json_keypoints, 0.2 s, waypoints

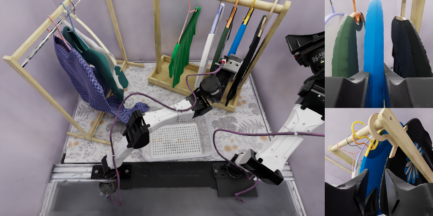R 285 -377 564, 100 1 8, 5 -76 -65, 29. L 347 -231 429, 83 -43 36, -44 -90 -4, 14. Camera -191 30 943, 52 2 -86, 0 -100 -2
{"right": {"points": [165.4, -377.7, 554.3, 283.7, -358.5, 579.5, 286.4, -395.7, 547.9]}, "left": {"points": [247.4, -179.6, 386.1, 339.5, -245.9, 428.6, 354.4, -215.8, 430.0]}}

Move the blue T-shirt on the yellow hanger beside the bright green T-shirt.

{"right": {"points": [165.4, -377.7, 554.4, 283.7, -358.2, 579.8, 286.4, -396.0, 547.7]}, "left": {"points": [239.1, -176.2, 398.5, 334.5, -236.9, 439.8, 343.3, -219.0, 440.8]}}
